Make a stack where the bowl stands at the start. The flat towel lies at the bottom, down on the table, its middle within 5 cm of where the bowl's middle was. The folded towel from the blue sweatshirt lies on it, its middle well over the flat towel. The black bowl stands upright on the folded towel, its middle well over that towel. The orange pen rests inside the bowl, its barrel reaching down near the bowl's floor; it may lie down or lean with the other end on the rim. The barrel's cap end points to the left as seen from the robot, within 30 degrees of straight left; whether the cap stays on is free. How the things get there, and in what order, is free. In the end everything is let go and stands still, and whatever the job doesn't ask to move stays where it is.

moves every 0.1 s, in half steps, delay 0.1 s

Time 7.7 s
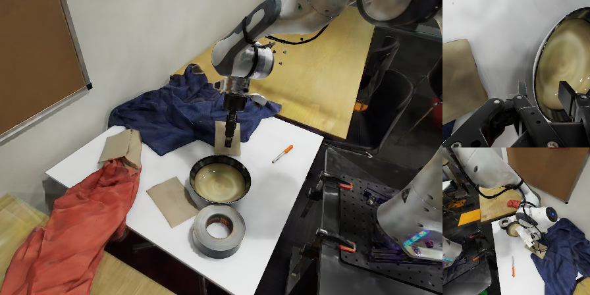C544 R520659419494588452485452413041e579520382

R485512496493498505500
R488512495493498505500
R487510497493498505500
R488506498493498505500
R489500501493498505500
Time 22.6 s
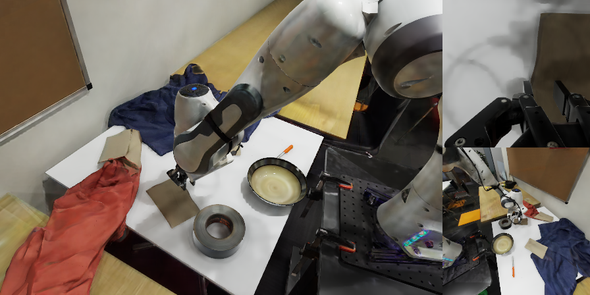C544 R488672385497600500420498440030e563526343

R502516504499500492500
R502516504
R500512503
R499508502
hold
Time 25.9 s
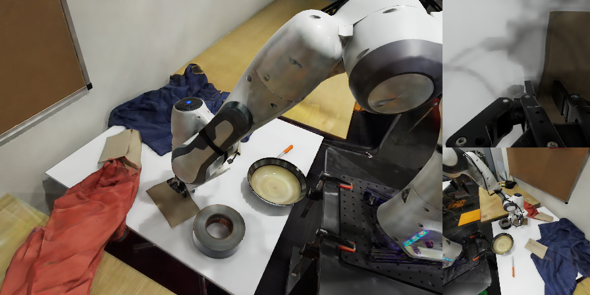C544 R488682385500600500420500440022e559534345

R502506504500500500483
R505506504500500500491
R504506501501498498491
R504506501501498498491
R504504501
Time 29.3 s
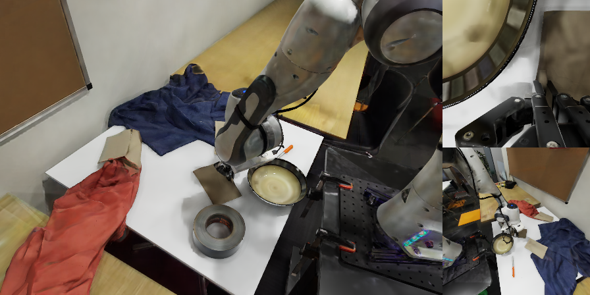C544 R523682403501600502411501455009e567523356

R510476482
R507476485
R501478490
R495482496
R494490498
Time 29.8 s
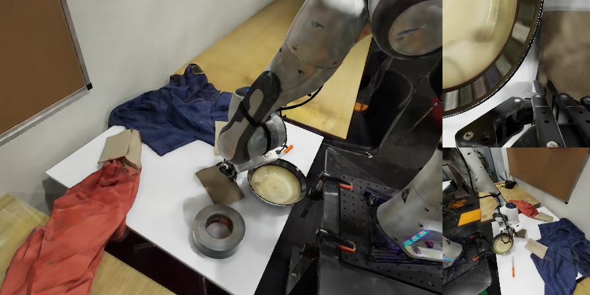C544 R525680400500600500411500455009e568520357

R497498500
hold
R499506502
R499506502
R497506503
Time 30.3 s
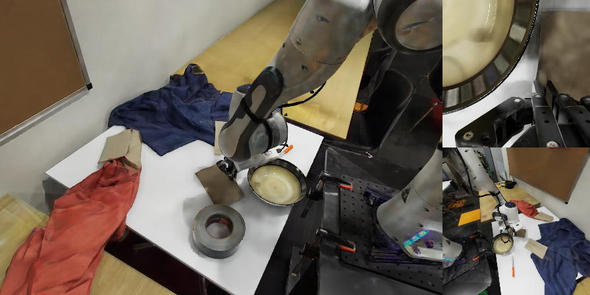C544 R525678400500600500411499455009e569519357

R497506503
R497506503
R497506503
R497506503
R497506503
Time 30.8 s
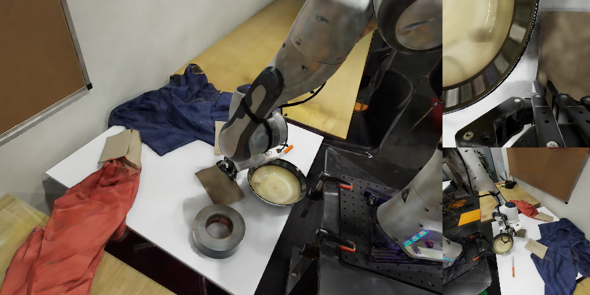C544 R525678400500600500411499455009e569519357

R497506503
R497504503
R496502502
hold
hold
hold
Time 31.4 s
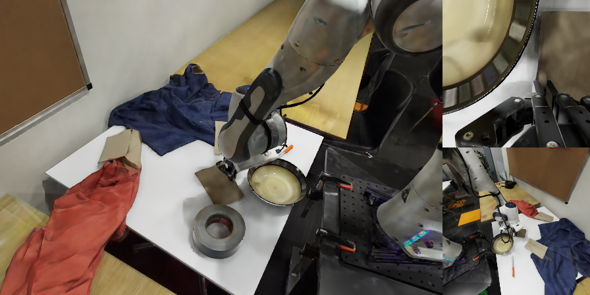C544 R524679400500600500411500455009e569519357

hold
hold
R503496500500500500515
R504494498500500500515
R503474500500500500515
R503452503500500500506
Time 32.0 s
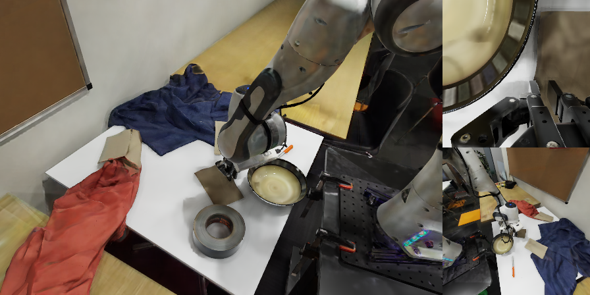C544 R524679400500600500411500455020e569519357

R503438515501486498500
R502428520501470496500
R506434531502458494500
R508446540501452493500
R511460543501448493500
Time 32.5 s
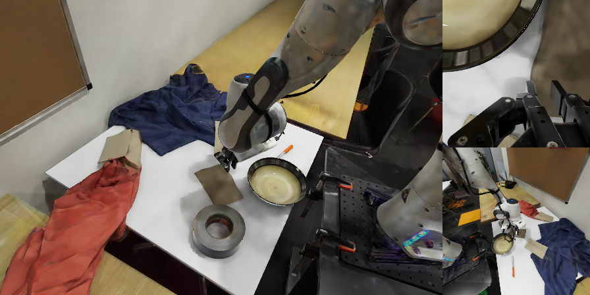C544 R523672406500600502417501444024e571516356

R508472543504446493500
R506480546502446494500
R503484549502444494500
R502490554502444494500
R501496555504444495500
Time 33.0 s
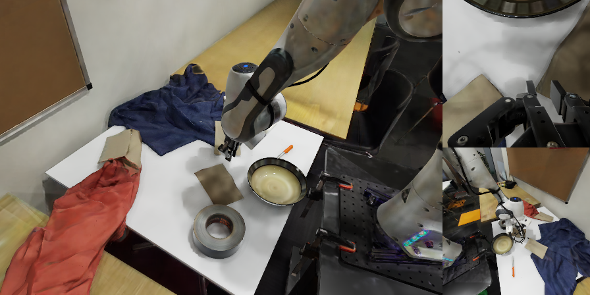C544 R523668416501600506440506420024e573515360

R498508553504444495500
R495516553505444497500
R493516536504458498500
R492520535506460499500
R490520531506462499500
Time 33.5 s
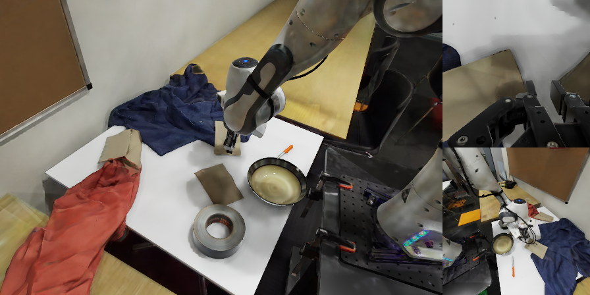C544 R523669425501600509468509406024e574517366

R490518528506464499500
R492514522506474499500
R492512519504476501500
R492512516504478501500
R492512516504478501500
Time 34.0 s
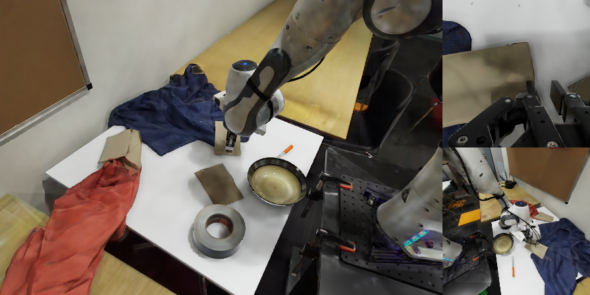C544 R523672429500599511485511402024e573519370

R492514519504478501500
R492514519504478501500
R493512518503480503500
R493508512502486501500
R494504508502490501500
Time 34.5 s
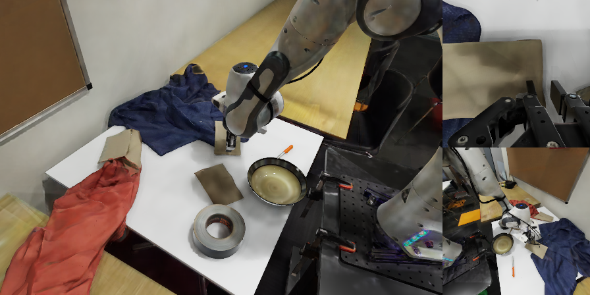C544 R522674432499599513495512401024e573521372

R493500505502494501500
R493500502
R494500501
R494500501
R496500502
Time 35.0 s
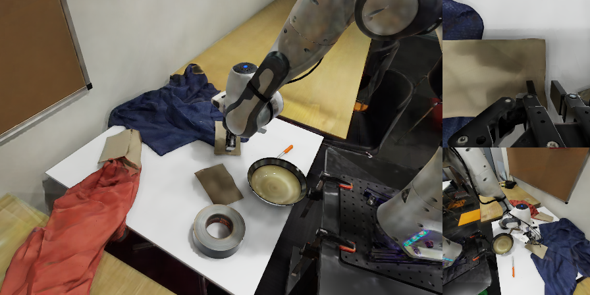C544 R522674433498599513498513401024e573522373

hold
hold
hold
hold
hold
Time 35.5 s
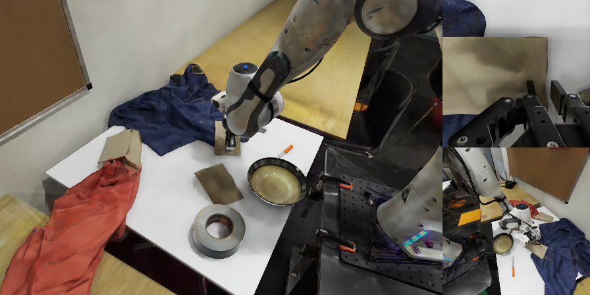C544 R522674433498599513499513401024e573522374

R500506500
R500512500499500502500
R500522500499500504500
R500530500
R500532503497500503500
R500530503497500503500
R499524504
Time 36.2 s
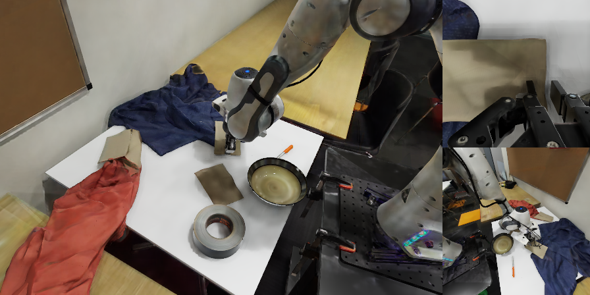C544 R522678432496599512498512401024e573524377

R499518504
R497514503
R499510502
R499510502
R499512502
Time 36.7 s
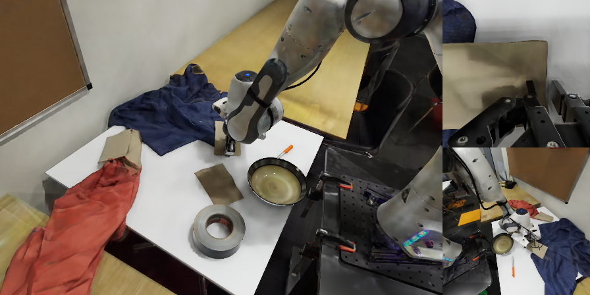C544 R522681433495599512497512401024e573526379

R499512502
R499512502
R499512502
R499512502
R499510502500498500476
R499510502500498500476
R498512499500498500479
R500512500500500500489
R502508501500500500491
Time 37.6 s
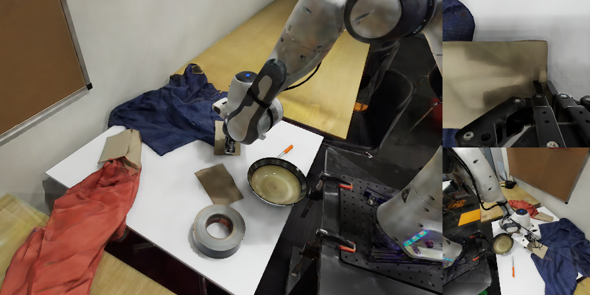C544 R521681433494599512498512401008e573526379

R502508501500500500491
R502508501500500500491
R502508501
R502508501
R502508501
R502508501
R500486497498498499491
R499464492497494497491
R495432465494488498491
R491402435493482496491
R493404408491480495491
R503416388491482492491
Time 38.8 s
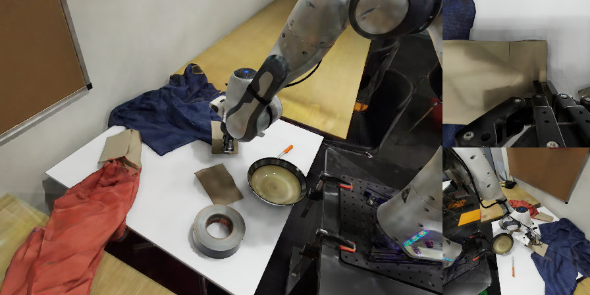C544 R518677430493599511504511401008e574524377

R513434378491484492491
R521452403494488492491
R527464405494490492491
R527472405495490493491
R526474397494488492491
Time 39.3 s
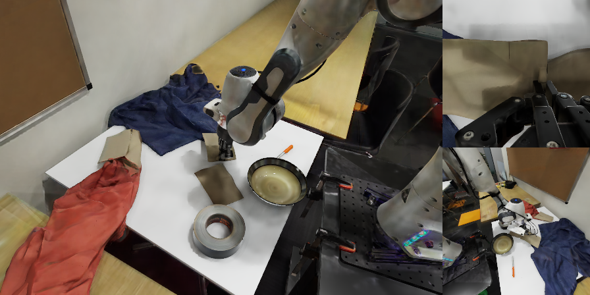C544 R515671413494600506515507401008e576516370

R525474414495492493491
R523476413497492495491
R525478411498492493491
R525482401498492493491
R524482418498494496491
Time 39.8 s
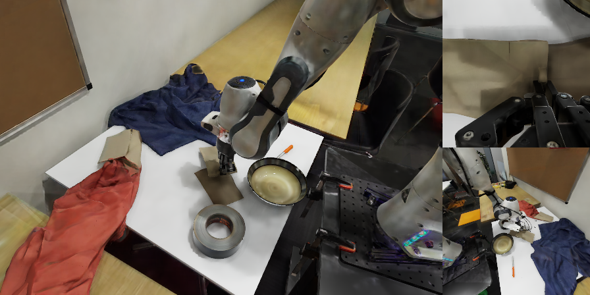C544 R516672398497600503524504403008e575515365

R524488421498494496491
R526492431498494496491
R527496436500494497491
R525496442
R523496451500498497491
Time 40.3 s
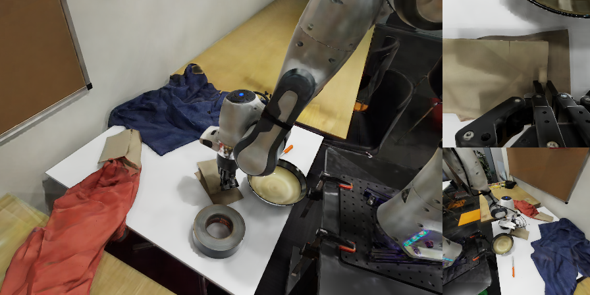C544 R517675385498600500530501405008e574514361

R521500463500498497491
R517502473
R518504481
R518506481503500497491
R518506481
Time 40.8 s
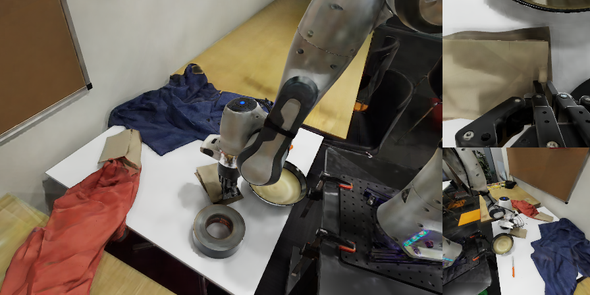C544 R518677379499600499532499405008e573515360

R515504482503500497491
R513502482
R512498486
R510494491
R509492495
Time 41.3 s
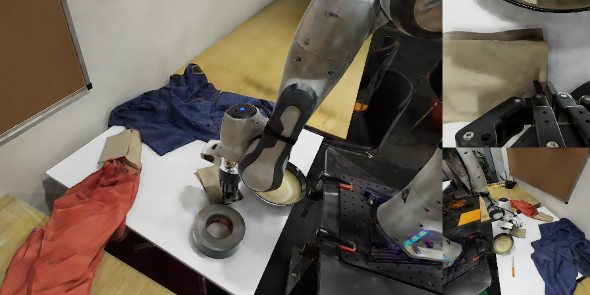C544 R519679377500600499534499406008e571517359

R509490495
R508490496
R508490496
R510490498
R510490501
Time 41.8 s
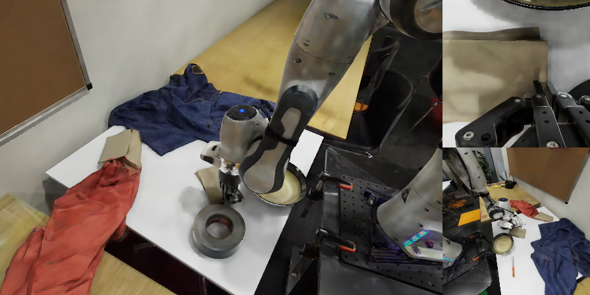C544 R519680376500600499533499406008e571517359

R509488502
R505488504
R503490503
R502494501
hold
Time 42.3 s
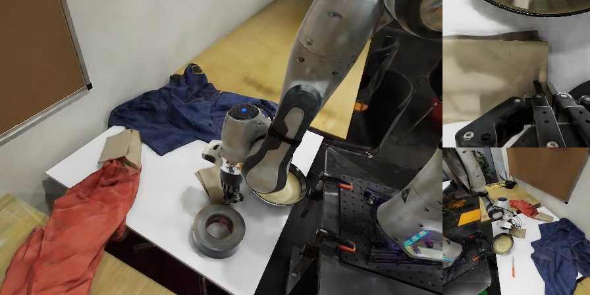C544 R520678376500600500532500405008e572516358

hold
hold
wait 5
R500500500498498499533
R500498500498498499533
R502476501500498500533
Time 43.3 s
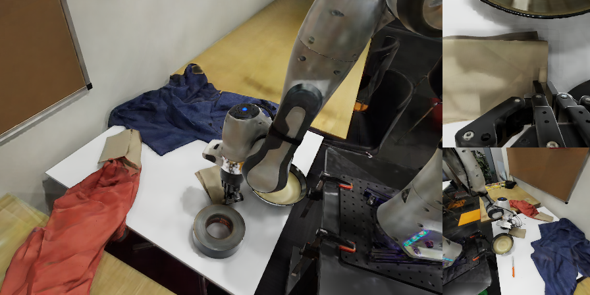C544 R520678376500600500533500405013e573515358

R500454503499498502523
R514414514491506498514
R531382526484514494505
R549386544478518495500
R563402552477520496500
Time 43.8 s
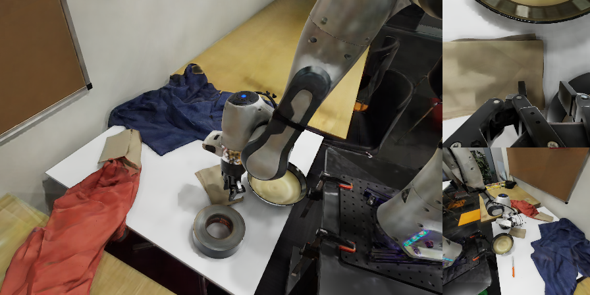C544 R521669378503600497529496405042e578509359

R567430551477516499500
R570458548477518499500
R568474546474520499500
R567482548472520500500
R544486531479514501500
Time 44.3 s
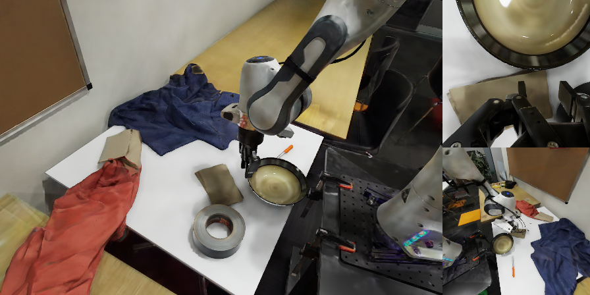C544 R534658390505598483516483403042e591501366

R541490535481514505500
R540490536481514505500
R547492544478516505500
R535492539481514505500
R536494548479516506500
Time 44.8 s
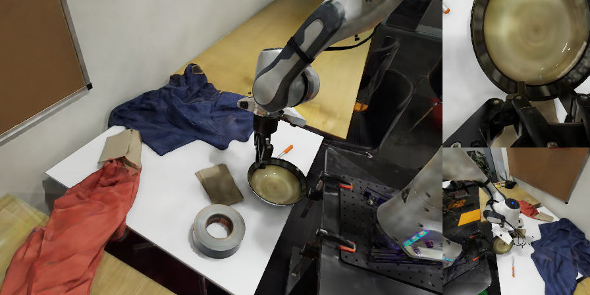C544 R546657399505596471506471404042e597500373

R537496552479518506500
R545502561476520506500
R530504551481516507500
R529514553481514507500
R523522548484512507500
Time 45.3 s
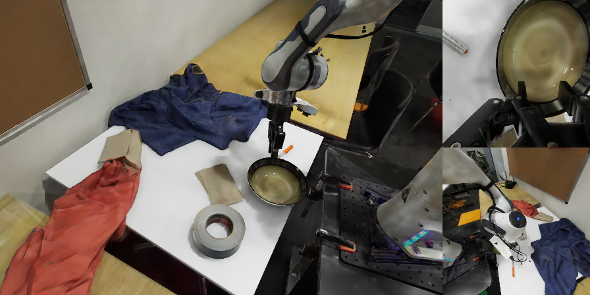C544 R557656408501592460495460408042e601501379

R520526545484512507500
R515526541485510508500
R507524535488508508500
R503524531489506507500
R497522526492506506500
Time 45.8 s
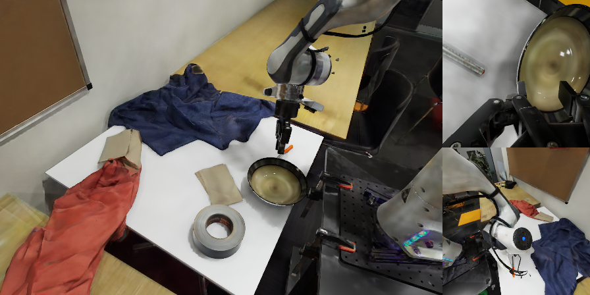C544 R564658414497589454490454412042e603504385

R494522523492506506500
R495522522494506508500
R495520522494506508500
R498520522494504508500
R496520520494504508500
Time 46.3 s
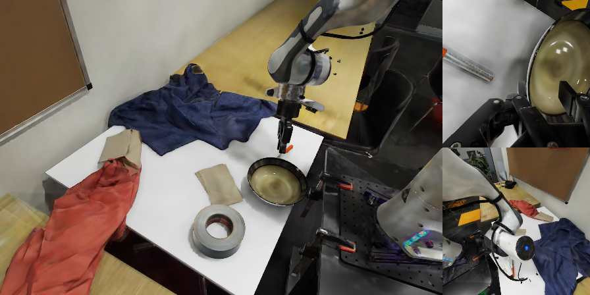C544 R566660417496587451487451414042e603506388

R490516518494504508500
R487514515495504509500
R485512511496502507500
R484510510496502507500
R485510508496502507500
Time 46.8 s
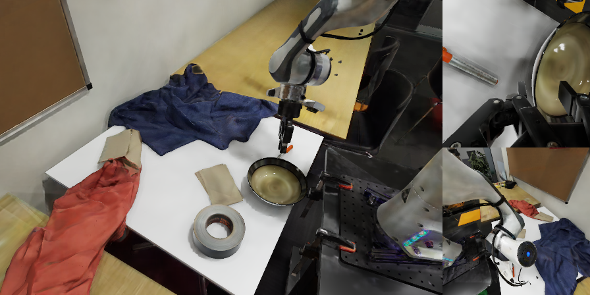C544 R568661418496586450486450415042e603507390

R484510510498502509500
R490510509498502506500
R494508508
R496504502
R497502500
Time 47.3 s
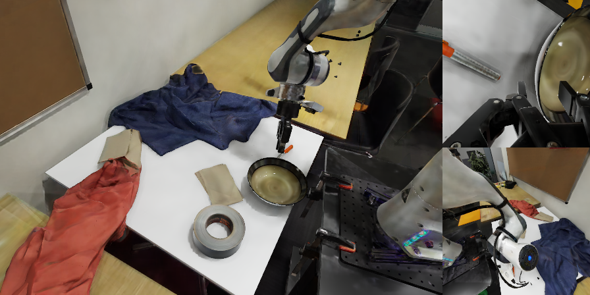C544 R566663419493586449487448415042e602509391

hold
R498496499
R498496499
R500496497
R500496497
R500496497
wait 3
R498512490
R495526481
R493540474
R495552472
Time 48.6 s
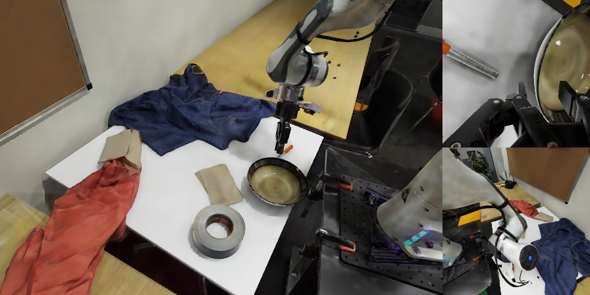C544 R565663418492585448487447416042e602510392

R498556477
R500552482
R502546488
R502538491
R501532496
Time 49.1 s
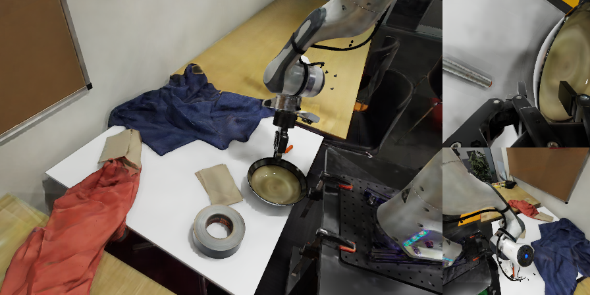C544 R564670413492584447487446417042e600513394

R503528497
R501524498
R501524498
R503520500506498499460
R503520500506498499460
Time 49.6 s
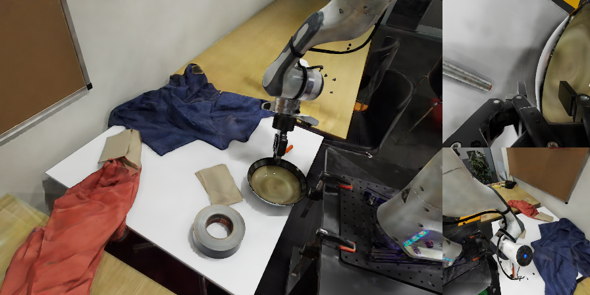C544 R564672412492584447487446417041e599514395

R504518501506498499460
R504516501506498499470
R504516501506498499481
R504516501504498501490
R504512498
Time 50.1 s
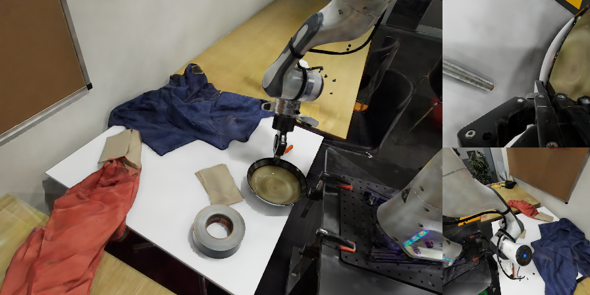C544 R564672413492585448487447416004e599514395

R503512497
R503512497
R503512497
R503512497
R503512497
R503512497
R493492499
R483474499
R450452500
R417432503
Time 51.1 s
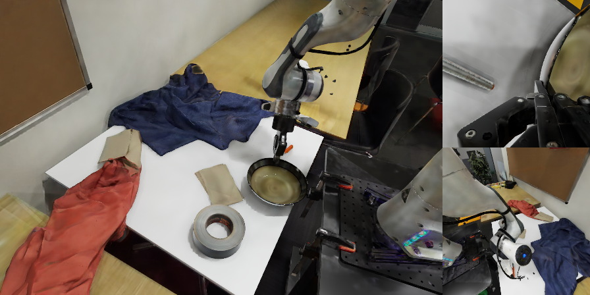C544 R563673412492585448488448416004e598514394

R394432505
R388440506
R394452505
R431466505495502496496
R433476509494502495496
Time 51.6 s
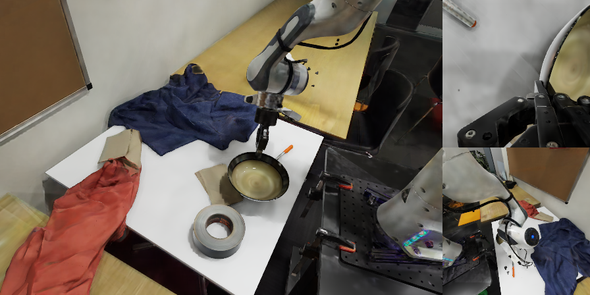C544 R545666413491587451490450414004e595513391

R427484509494504495496
R413488511495502493496
R430490509495502493496
R425492508495500493496
R430492509495500493496
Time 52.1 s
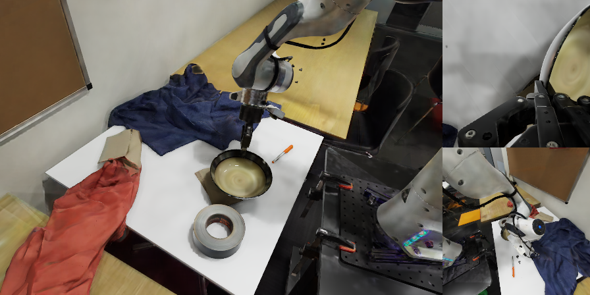C544 R531665413490587451489450414004e590516390

R430492512495500493496
R440492513495500493496
R451500512495500493496
R464506512495500493496
R475510511496500492496
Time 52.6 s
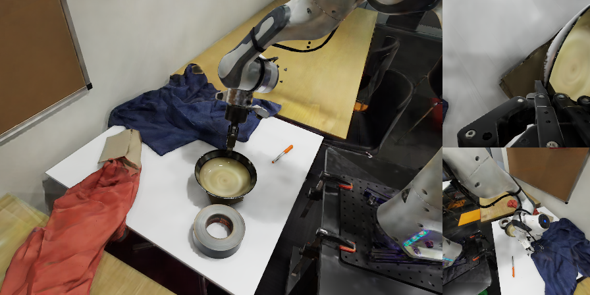C544 R520666414489586451489450414004e586521391

R481508510496500492496
R488506508496500492496
R491504508496498492496
R496500507496498492496
R496500507496500492496
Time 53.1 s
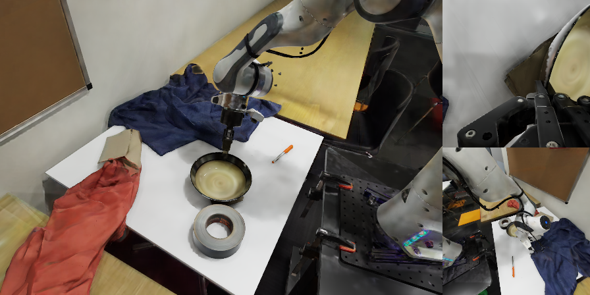C544 R517670414490586450489449415004e583526392

R498504509498500493496
R499504507498500493496
R499502507498500493496
R499502507498500493496
R499502507498500493496
R499500507498500493496
R501500506498500493496
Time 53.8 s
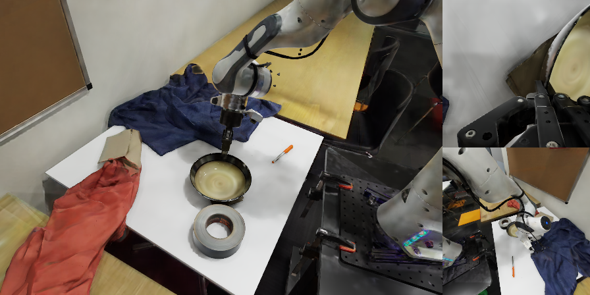C544 R517671414490586450488449415004e583527393

R501500506
R501500506
R502500507
R503500505
R503500505
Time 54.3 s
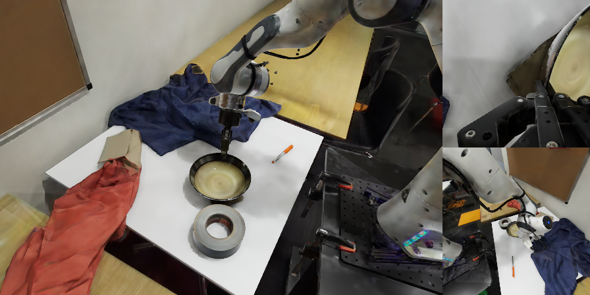C544 R516671414492585448487448416004e583528393

R503500505
R503500505
R502500504
R502500504502500501536
R502500504502500501536
R503500503502500501535
